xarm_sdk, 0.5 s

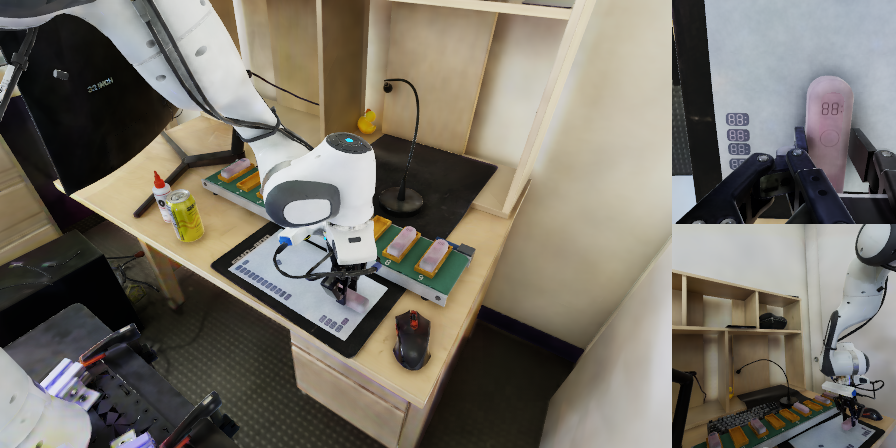R 505 -188 26, 0 0 -100, 100 -1 0, 36. Camera 86 -468 632, 62 45 -64, 58 -81 -1
arm.set_servo_cartesian([505.3, -188.0, 26.4, 180.0, -0.2, 89.7])
arm.set_gripper_position(347)

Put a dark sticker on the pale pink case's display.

arm.set_servo_cartesian([504.8, -189.6, 60.7, 180.0, 0.0, 90.7])
arm.set_gripper_position(353)
